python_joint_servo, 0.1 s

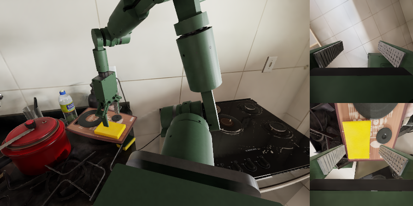R joints 69 90 55 97 13 63 -36, 383 -512 179, 3 -3 -100, -5 -100 3, 83. L joints -110 -92 106 -137 1 141 -15, 444 436 3, 28 0 -96, 1 -100 1, 85. Torso joints 172. Base. Head -76 31. Camera 66 -52 595, 21 -82 -53, -97 -25 1
right.servo_j([1.196, 1.569, 0.954, 1.694, 0.222, 1.106, -0.624])
right.gripper.move(0.083)
left.servo_j([-1.918, -1.605, 1.843, -2.392, 0.020, 2.461, -0.270])
left.gripper.move(0.085)
torso.move(0.172)
base.move(0.000, 0.000, 0.000)
head.move(-1.322, 0.548)

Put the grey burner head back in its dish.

right.servo_j([1.259, 1.548, 0.843, 1.738, 0.190, 1.102, -0.605])
right.gripper.move(0.085)
head.move(-1.319, 0.548)
